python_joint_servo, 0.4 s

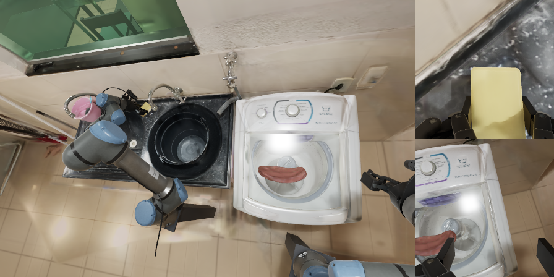R joints -72 -53 -112 -76 83 15, 369 -434 437, 50 2 -87, 0 -100 -2, 87. L joints -37 -121 -98 -47 70 79, 559 754 50, 30 -15 -94, -45 -89 0, 54. Camera 192 -156 1120, 23 35 -91, 30 -91 -28
right.servo_j([-1.262, -0.921, -1.949, -1.331, 1.443, 0.263])
right.gripper.move(0.087)
left.servo_j([-0.644, -2.107, -1.709, -0.827, 1.227, 1.371])
left.gripper.move(0.054)

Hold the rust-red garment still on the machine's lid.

right.gripper.move(0.088)
left.servo_j([-0.645, -2.126, -1.715, -0.804, 1.227, 1.370])
left.gripper.move(0.013)
